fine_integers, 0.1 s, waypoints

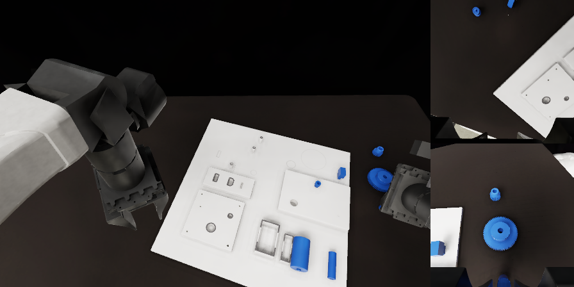R 396 -411 37, 64 -26 -72, -38 -93 0, 28. L 326 81 144, 4 3 -100, 42 -91 -1, 40. Camera 175 -36 559, 59 0 -80, 0 -100 -1
39553,-41123,3663,27326,-5343,11024,2836,32606,8093,14436,-30496,-6756,-777,3977

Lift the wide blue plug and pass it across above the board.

39553,-40123,9663,26433,-5365,12502,2734,32537,8125,14472,-30522,-6711,-763,4127
